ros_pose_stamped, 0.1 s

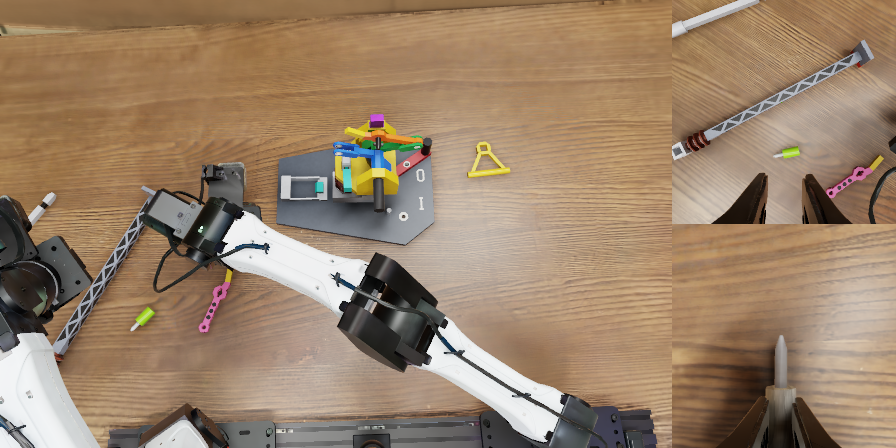R 357 213 17, 50 0 -87, 0 -100 0, 13. L 209 382 256, 38 24 -89, 54 -84 0, 19. Camera 34 27 900, 33 2 -94, -4 -100 -4
right_pose: {position: {x: 0.3569, y: 0.2127, z: 0.0166}, orientation: {x: -0.966, y: -0.001, z: -0.257, w: 0.001}}
right_gripper: {position: 0.0134}
left_pose: {position: {x: 0.2093, y: 0.3819, z: 0.2564}, orientation: {x: -0.934, y: -0.272, z: -0.222, w: 0.064}}
left_gripper: {position: 0.0190}

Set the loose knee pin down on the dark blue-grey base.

right_pose: {position: {x: 0.3569, y: 0.2126, z: 0.0168}, orientation: {x: -0.966, y: -0.001, z: -0.257, w: 0.001}}
right_gripper: {position: 0.0000}
left_pose: {position: {x: 0.2093, y: 0.3820, z: 0.2564}, orientation: {x: -0.934, y: -0.273, z: -0.222, w: 0.064}}
left_gripper: {position: 0.0180}
